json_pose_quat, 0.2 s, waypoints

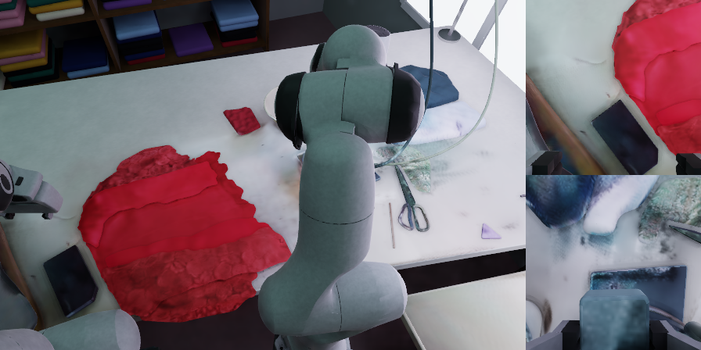R 562 -520 189, 0 0 -100, -96 -29 0, 44. L 373 383 235, -1 0 -100, -22 -97 0, 78. Camera -150 -72 979, 56 -13 -82, -22 -97 0
{"right": {"position": [0.562, -0.520, 0.189], "rotation": [0.000, -0.802, 0.597, 0.003], "gripper": 0.044}, "left": {"position": [0.373, 0.383, 0.235], "rotation": [0.000, -0.994, 0.112, 0.003], "gripper": 0.078}}

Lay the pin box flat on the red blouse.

{"right": {"position": [0.542, -0.479, 0.194], "rotation": [-0.001, -0.821, 0.571, 0.003], "gripper": 0.033}, "left": {"position": [0.373, 0.384, 0.236], "rotation": [-0.004, -0.994, 0.110, 0.001]}}
